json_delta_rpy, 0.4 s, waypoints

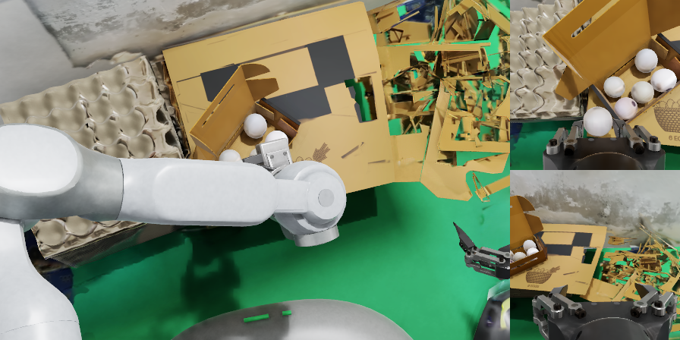R 298 -336 381, 78 21 -60, 25 -97 -1, 97. L 403 38 275, 27 32 -91, 22 -94 -27, 41. Camera 153 32 1382, 25 -3 -97, -12 -99 0

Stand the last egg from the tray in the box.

{"left": {"position": {"x": 49.8, "y": -29.8, "z": -2.9}, "rotation": {"roll": 1.0, "pitch": -0.1, "yaw": 0.9}, "grip": 0.35}}
